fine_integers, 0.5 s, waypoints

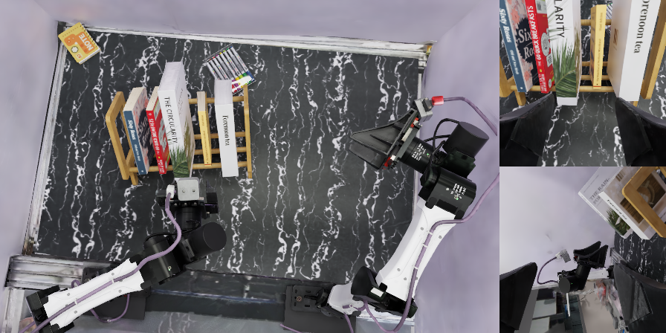R 388 -270 408, 48 86 -18, -5 -18 -98, 90. L 283 79 270, 92 13 -37, 13 -99 -3, 72. Camera 212 -69 1231, 13 1 -99, 8 -100 0
38826,-27027,40816,-17249,4059,-4046,8957,28261,7893,26956,-25220,-1438,-16966,7219

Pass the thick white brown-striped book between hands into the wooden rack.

38828,-27029,40796,-17248,4060,-4042,9048,28341,7808,27308,-25227,-1527,-17053,7246
